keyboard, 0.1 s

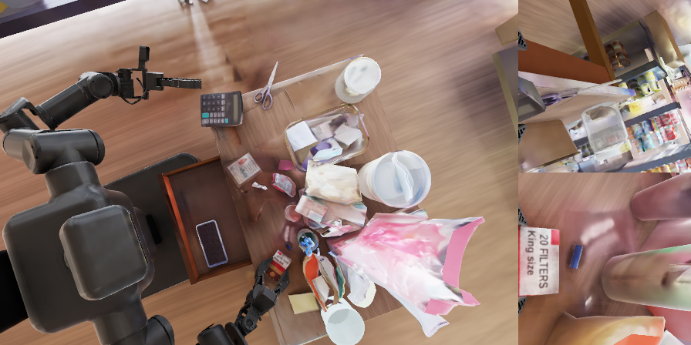R 62 1157 -276, 40 74 54, 81 0 -59, 58. L -208 1136 353, 98 20 -1, 18 -91 -36, 62. Camera 1177, 0 100 4, 100 0 0

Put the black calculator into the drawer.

R> x15 L> a8 f8 s11 k5 q3 l3 x5
